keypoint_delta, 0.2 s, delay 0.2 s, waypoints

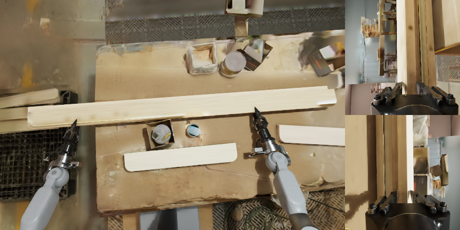R 456 1019 179, -19 26 95, -2 -97 26, 26. L -530 1020 109, 13 25 96, 2 97 -26, 27. Camera 1088, 0 99 14, 100 0 0

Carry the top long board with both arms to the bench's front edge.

R500492500499475507501525493 L500492500500474507500526493
